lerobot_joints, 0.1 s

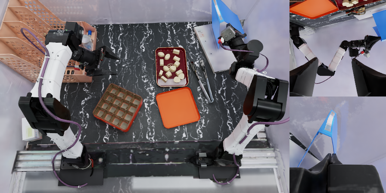R joints -13 118 67 58 -33 -47, 577 -367 210, 93 34 10, 14 -60 78, 2. L joints -4 110 106 -82 42 -82, 360 142 233, 1 -67 -74, 97 -17 17, 61. Camera -10 23 894, 34 0 -94, -1 -100 -1
{"right_j1.pos": -13.1, "right_j2.pos": 117.9, "right_j3.pos": 66.6, "right_j4.pos": 58.3, "right_j5.pos": -33.0, "right_j6.pos": -47.4, "right_grip.pos": 2, "left_j1.pos": -3.8, "left_j2.pos": 110.4, "left_j3.pos": 106.4, "left_j4.pos": -81.7, "left_j5.pos": 41.7, "left_j6.pos": -82.0, "left_grip.pos": 66}

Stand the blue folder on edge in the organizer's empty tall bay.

{"right_j1.pos": -13.1, "right_j2.pos": 107.4, "right_j3.pos": 64.7, "right_j4.pos": 53.1, "right_j5.pos": -38.2, "right_j6.pos": -31.0, "right_grip.pos": 0, "left_j1.pos": -3.8, "left_j2.pos": 110.4, "left_j3.pos": 106.4, "left_j4.pos": -81.7, "left_j5.pos": 41.7, "left_j6.pos": -82.0, "left_grip.pos": 66}
